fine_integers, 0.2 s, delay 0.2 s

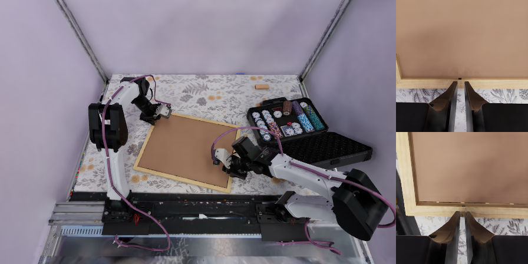R 154 -116 37, 11 51 -86, 97 -22 -1, 9. L 414 242 42, -11 -39 -91, -97 24 1, 10. Camera -121 11 854, 51 2 -86, 0 -100 -2
15363,-11563,3678,-21401,-17009,-5862,901,41359,24199,4187,17225,-21879,3483,957

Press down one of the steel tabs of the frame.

15470,-11413,2478,-21765,-16759,-5899,192,41320,24205,2993,17125,-21994,3477,144
